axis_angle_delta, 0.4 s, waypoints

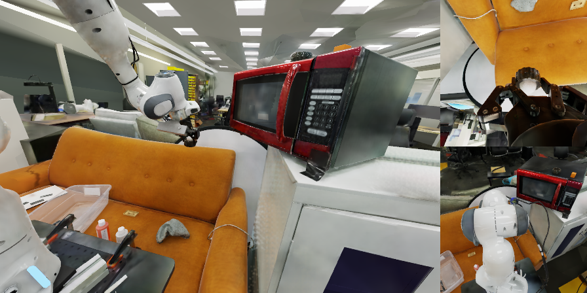R 594 -162 565, 51 -5 -86, 13 99 1, 62. Camera -120 -463 817, 92 18 -34, 22 -97 7

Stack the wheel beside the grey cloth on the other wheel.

position: -5.5 -8.2 16.8; rotation: -0.07 0.00 -1.00 15.4; gripper: 2.2
